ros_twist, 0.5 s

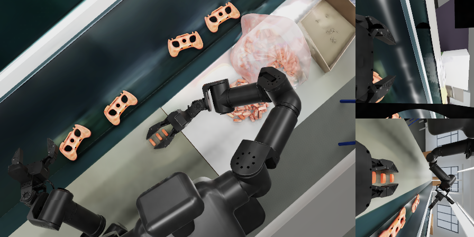R 236 -14 21, -12 94 -33, 99 13 0, 44. L 480 359 111, 78 -17 -60, -23 -97 -3, 108. Camera 211 -120 1350, 4 -2 -100, -54 -84 0

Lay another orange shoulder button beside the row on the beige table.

right_twist: {linear: {x: 0.006, y: -0.030, z: 0.036}, angular: {x: -0.36, y: -0.07, z: 0.23}}
right_gripper: {position: 0.044}
left_twist: {linear: {x: 0.000, y: 0.000, z: 0.000}, angular: {x: 0.00, y: 0.00, z: 0.00}}
left_gripper: {position: 0.108}
